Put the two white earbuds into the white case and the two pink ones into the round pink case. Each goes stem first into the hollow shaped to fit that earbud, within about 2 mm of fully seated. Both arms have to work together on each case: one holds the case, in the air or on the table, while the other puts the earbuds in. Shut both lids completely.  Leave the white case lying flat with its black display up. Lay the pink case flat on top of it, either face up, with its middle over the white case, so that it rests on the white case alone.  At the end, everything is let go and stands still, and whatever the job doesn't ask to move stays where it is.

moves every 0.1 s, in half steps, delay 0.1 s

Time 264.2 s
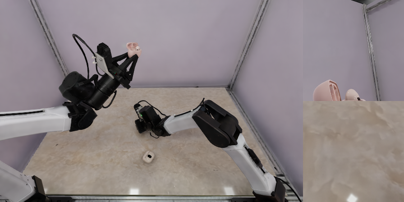C541 R481667393452559565582503557031 L486553366562450560573511433020

R520436461461536515490
R514434461461538515490
R511436459461538515490
R511436459461538515490
R511436459461538515490
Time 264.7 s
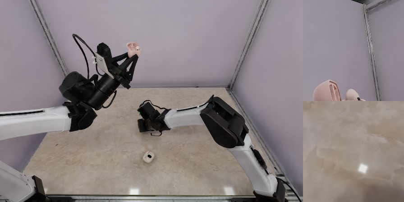C541 R487666386464576555592517536031 L486553366562450560573511433020

R509436458459536516490
R505436459459536518490
R503436460459536518490
R500436465460536520490
R498436470460536520490
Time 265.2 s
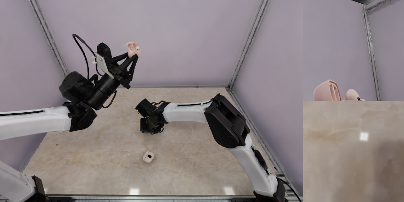C541 R493666376476591535597523507031 L486553366562450560573511433020

R497440476462538521490
R496450478462538519490
R501462481461540515490
R499468482458538514490
R499472482458538514490
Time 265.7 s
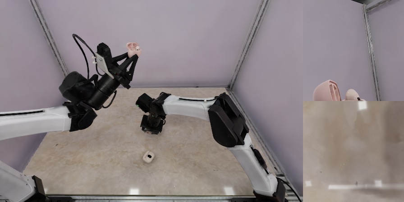C541 R495661370478596516595525482031 L486553366562450560573511433020

R498472480458538514490
R498472480460540513490
R495470481460540513490
R493472481462540513490
R491472484462538511490
